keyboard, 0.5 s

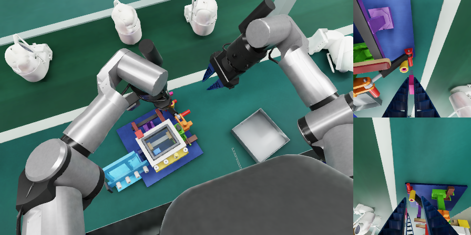R 103 731 379, -46 89 -6, 47 19 -86, 28. L -39 749 342, 15 97 19, -45 -11 89, 8. Camera 878, 0 94 33, 100 0 0

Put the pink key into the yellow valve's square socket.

R> x1 L> d10 f4 s9 k4 q1 l2 x8
